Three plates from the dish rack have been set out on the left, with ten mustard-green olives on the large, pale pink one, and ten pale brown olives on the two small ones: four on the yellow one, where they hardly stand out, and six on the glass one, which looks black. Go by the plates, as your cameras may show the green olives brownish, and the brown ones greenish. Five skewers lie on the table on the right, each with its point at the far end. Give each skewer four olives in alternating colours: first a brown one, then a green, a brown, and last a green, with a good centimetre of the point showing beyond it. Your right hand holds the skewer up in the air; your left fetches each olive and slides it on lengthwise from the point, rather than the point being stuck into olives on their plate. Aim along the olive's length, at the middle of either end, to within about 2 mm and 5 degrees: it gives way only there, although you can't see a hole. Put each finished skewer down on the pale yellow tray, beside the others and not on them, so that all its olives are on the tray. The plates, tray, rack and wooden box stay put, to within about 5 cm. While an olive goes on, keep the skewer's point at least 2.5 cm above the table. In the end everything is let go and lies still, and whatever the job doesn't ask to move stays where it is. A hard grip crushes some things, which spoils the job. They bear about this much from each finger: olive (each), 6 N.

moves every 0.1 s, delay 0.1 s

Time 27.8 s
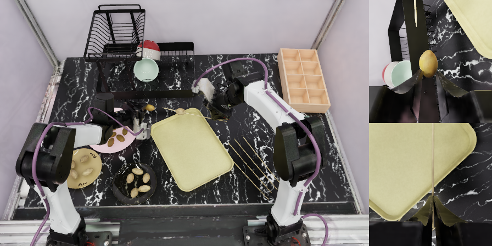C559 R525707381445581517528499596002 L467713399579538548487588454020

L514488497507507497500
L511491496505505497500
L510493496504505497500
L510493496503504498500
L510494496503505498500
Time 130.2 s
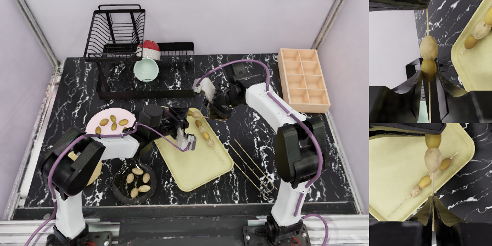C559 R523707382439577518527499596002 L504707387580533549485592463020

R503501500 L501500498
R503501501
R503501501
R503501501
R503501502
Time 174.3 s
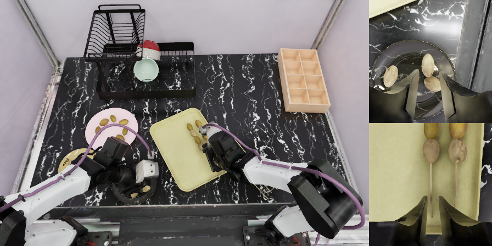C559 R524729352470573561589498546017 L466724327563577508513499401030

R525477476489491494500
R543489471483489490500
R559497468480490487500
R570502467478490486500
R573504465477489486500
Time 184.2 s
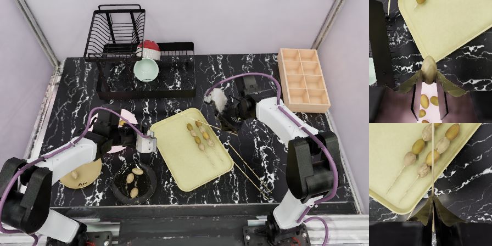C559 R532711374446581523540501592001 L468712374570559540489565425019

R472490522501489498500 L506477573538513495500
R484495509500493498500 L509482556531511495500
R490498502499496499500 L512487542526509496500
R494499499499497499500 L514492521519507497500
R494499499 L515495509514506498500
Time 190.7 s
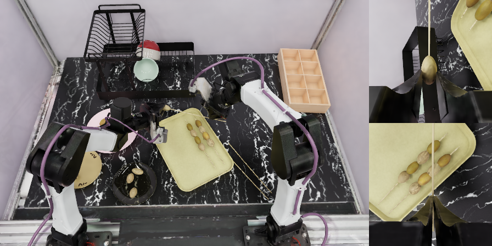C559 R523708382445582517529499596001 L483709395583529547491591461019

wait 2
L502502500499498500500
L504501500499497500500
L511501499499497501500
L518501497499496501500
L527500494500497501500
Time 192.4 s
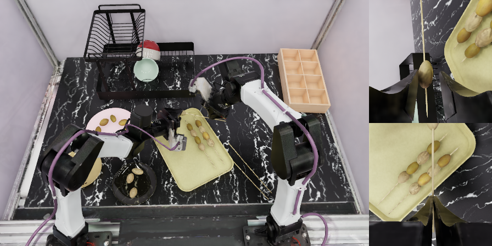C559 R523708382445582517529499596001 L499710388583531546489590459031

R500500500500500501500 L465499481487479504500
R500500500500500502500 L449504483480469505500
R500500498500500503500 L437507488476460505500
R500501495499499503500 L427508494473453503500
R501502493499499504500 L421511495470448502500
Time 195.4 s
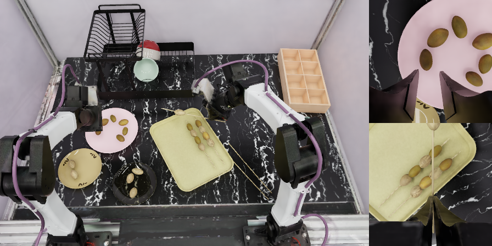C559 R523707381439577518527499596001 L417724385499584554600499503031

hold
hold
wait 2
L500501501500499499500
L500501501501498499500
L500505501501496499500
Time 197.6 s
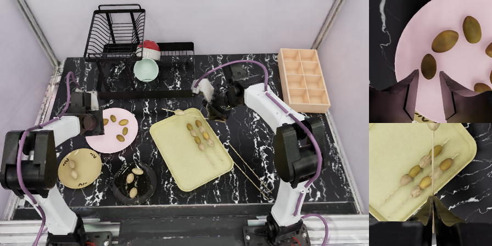C559 R523708381439578518527499596001 L416732385496584554600500509030

L501501500500500500495
L500499501500500500495
L500500500500500500495
L500500500500500500495
hold
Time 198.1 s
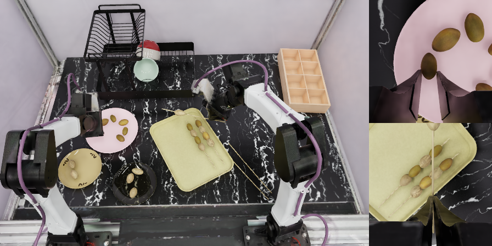C559 R523708381439578518527499596001 L416733384495584554600500509021

hold
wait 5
L500500497499500500495
L500500495498500500495
L500496494497500500495
L500491493496500500508
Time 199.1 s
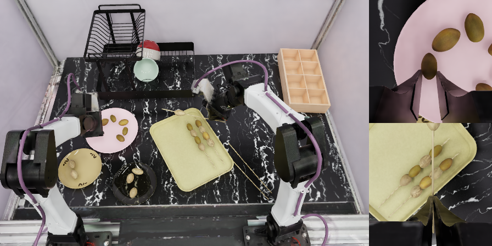C559 R523708381439578518527499596001 L416733384495584554600500509020

L499482495497503503500
L498472497498505505500
L504464505502514510500
L510456514506522515500
L524454523511535521500
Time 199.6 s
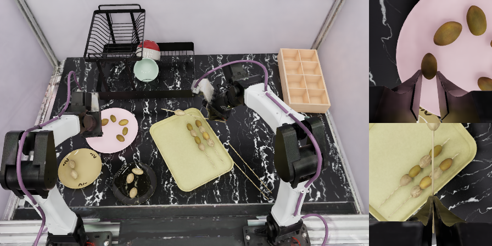C559 R523708381439578518527499596001 L416730383494586551600504505020

L534456527513543525500
L542460527516549528500
L547460532521553529500
L550457533527555528500
L552457531530556526500
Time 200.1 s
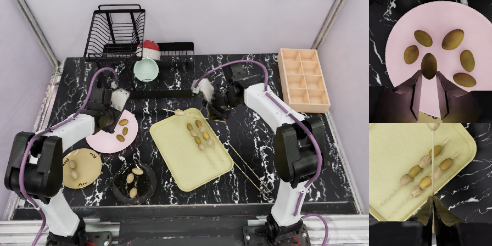C559 R523708381439578518527499596001 L432723390503579562584531456020

L554460525533556523500
L558459524536557520500
L561459521539558515500
L563456519540559511500
L560457517540555507500
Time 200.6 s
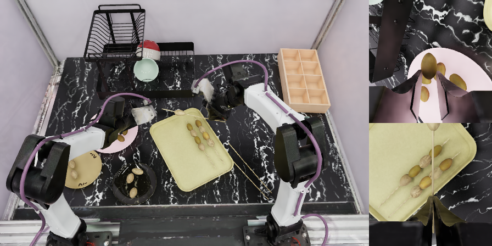C559 R523708381439578518527499596001 L449718394529562573535564432020

L557462514538552504500
L550474509532545502500
L542484504526539501500
L532487501520530499500
L527486498516523498500
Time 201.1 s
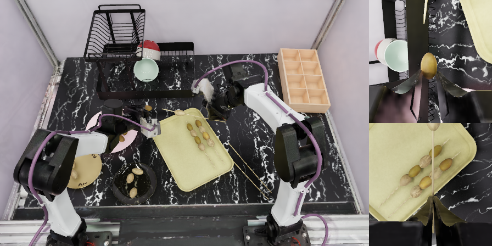C559 R523708381439578518527499596001 L465713398563541566499585447020

L521486497512517498500
L517488496509513498500
L512490497507510498500
L509492497505508499500
L508494497504506499500
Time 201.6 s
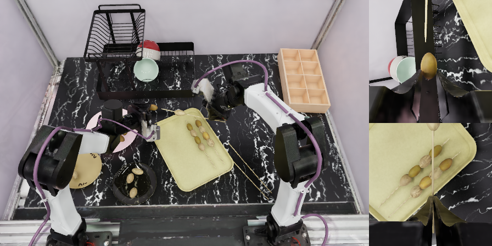C559 R523708381439578518527499596001 L470712398572534560494590456020

L506494497503505499500
L506494497503505499500
L505496497502504499500
L504497498502503500500
L502498499
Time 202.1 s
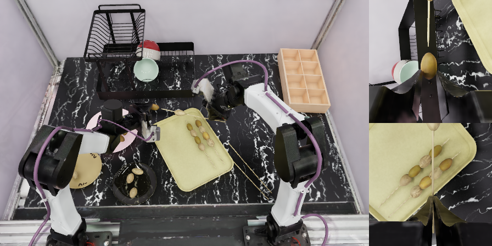C559 R523708381439578518527499596001 L472710397575532558493591459020

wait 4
L501500500
L502500500499500500500
L503500499
L503500500500501500500
L502500500
L502500500
L502500500
L502500500
L502500500
L502500500
L502500500
hold
hold
hold
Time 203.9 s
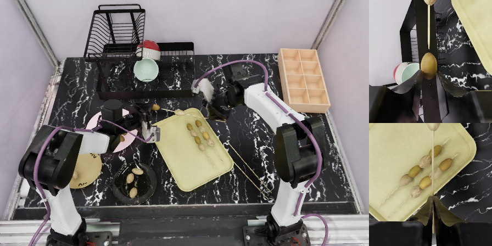C559 R523708382439578518527499596001 L472710397576532557492591460020

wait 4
L505499499
L509499497500502500500
L510498497
L509498498
L506498500500499500500
L506498501500497500500
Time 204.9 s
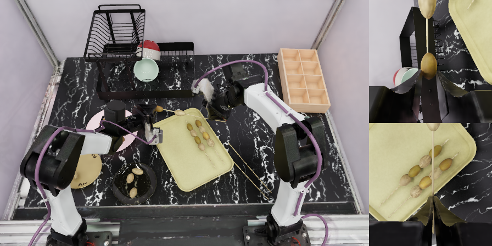C559 R523708382440578518527499596001 L476710395577532555491591460020

L509497500500497499500
L511497499500497499500
L508497501500497499500
L502497503499496499500
L501497503499497498500
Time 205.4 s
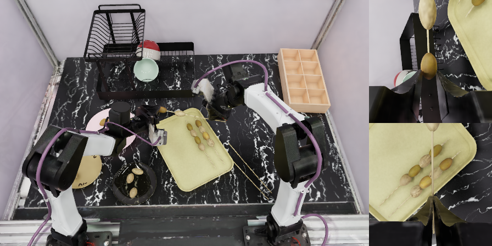C559 R523708381440578518527499596001 L479711394577532555490591460020

L501497503499497498500
L501497503500498498500
L501496503
L501496502
L500496502
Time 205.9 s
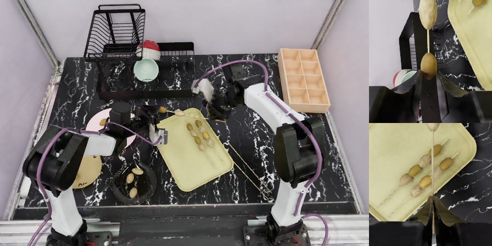C559 R523708381440578518527499596001 L479711394576532556491591459020

L500496502
L500496502
L500496502
L500497502
L500497501
L501497501
L501498500
L500498500
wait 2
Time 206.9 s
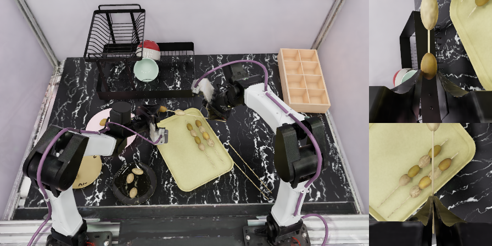C559 R523708382440578518527499596001 L479710395576532557493591460020

L500499500
L500498501500499500500
L504499500
R499500500 L507498499500498500500
L515498497
L523498494
L531497490
L538497487
R496499500 L544496484499504498500
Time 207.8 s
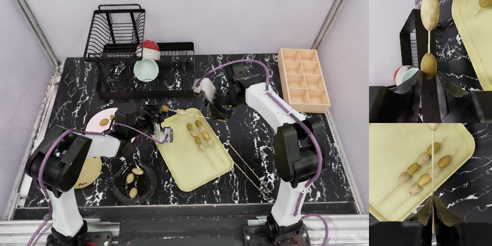C559 R525708382441578518529499596002 L481710395571533562493591460020

R494498501502498502500 L548495482499506498500
R493498502502498503499 L546496482498506498500
R494498502502498503500 L541499483498504498500
R494498501501498503500 L538501484497504499500
R495499500501498503500 L539502482497505499500
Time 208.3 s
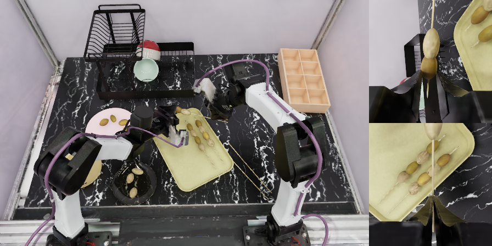C559 R525708382441579519529499596002 L495708392573531561493592462021

R495499499 L533502484497506499500
R497499498 L526503486497506499500
R498500497 L518504488497505499500
R499501497 L514505489497505499500
R499501496 L514505489497505499500
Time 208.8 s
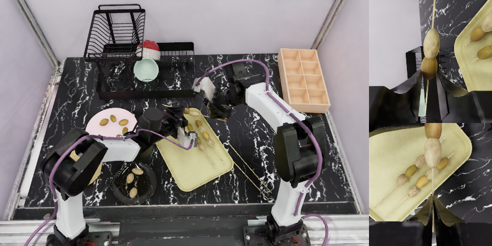C559 R524707383440577520529498596001 L501707390573530561494592462021

R499501496 L514505489497505499500
R499501496 L514505489497505500500
R499501496 L514505489497505500500
R499501497 L513505490497505500500
R500501497 L508504493497504500500
R501501498 L504504495498503500500
R502500499 L502503497
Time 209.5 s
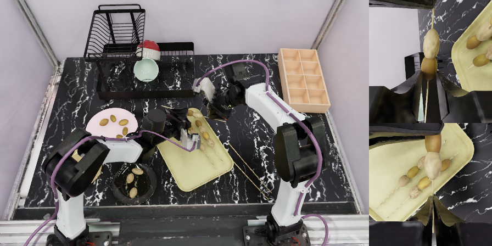C559 R523708382438576519528499596001 L504707388575530559493592461021

R502500499 L501503498
L501502498
L501502498
L500502499
hold
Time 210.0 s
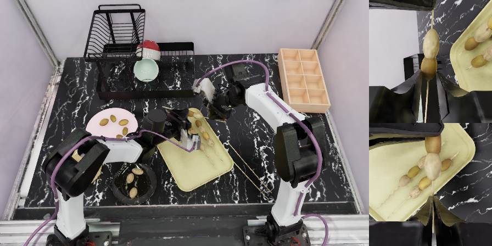C559 R523708382438577518528500596001 L505708387576531558493592460021

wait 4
R501499501
hold
hold
hold
L497500499500499500514
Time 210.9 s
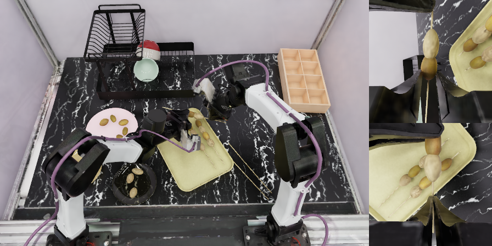C559 R523708382438577518528500596001 L505708387576531557493591460021

L496500498500499501513
R502499501 L491500493498496501510
R508500502500503498500 L479501493497490502500
R509500503499503498500 L463505486490481504500
R508500503500503499500 L450508478485474505500
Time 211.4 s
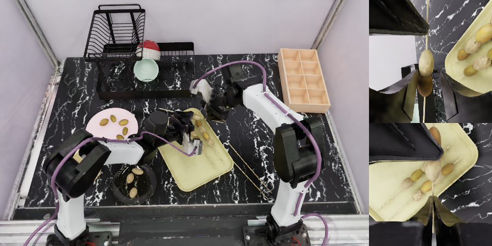C559 R521708381437576517525499597001 L508708382580532551491590458034

R507499503 L436513468476464505500
R506499504501502501500 L426520463471456505500
R505499503501502502500 L420523460466449502500
R504500502501501503500 L416524457464445500500
R503501500501501504500 L414525456463442496500
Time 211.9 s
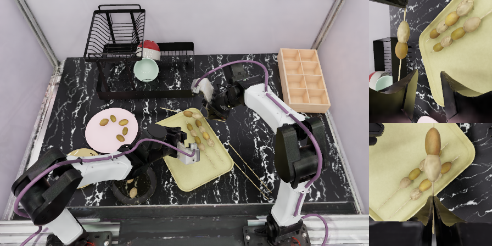C559 R522707382437576519526498596001 L496709366565549559505574433034

R502501499500500504500 L412525455463441494500
R502501498500500504500 L413526455464441490500
R501501499500500504500 L414526454466441488500
R501501498500500503500 L417525457470443485500
L420523461473445483500
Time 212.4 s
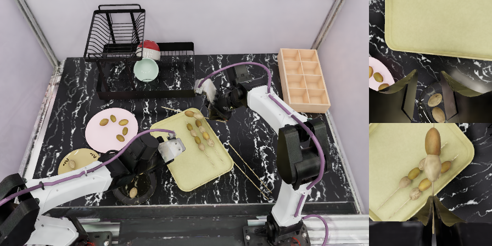C559 R523708382435574520527498596001 L477714349543569559553533422034

L426523471480450484500
L436523477484455485500
L451524484489465491500
L461524490492473496500
L470520496495480500500
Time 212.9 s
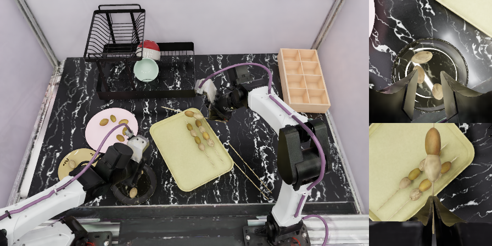C559 R523708382434573520527498596001 L459719338533575558587501450034

L474515499498485503500
L477510502500488504500
L477508503501490505500
L477508503501490506500
L477508503502490506500
